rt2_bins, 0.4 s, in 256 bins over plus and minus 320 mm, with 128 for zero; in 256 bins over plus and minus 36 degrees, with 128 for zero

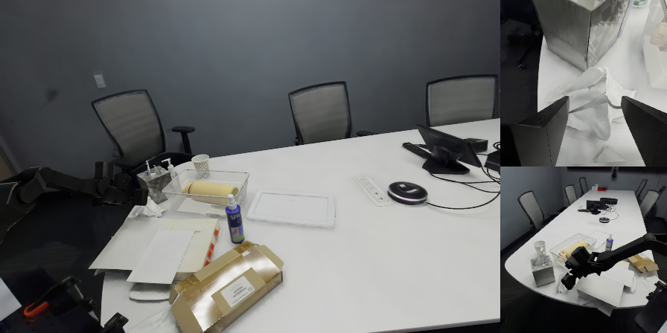R 555 338 109, 68 29 -68, 39 -92 0, 48. Camera 125 -539 639, 73 51 -46, 53 -84 -10

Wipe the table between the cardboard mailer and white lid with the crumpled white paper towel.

0 112 120 145 128 128 128 114
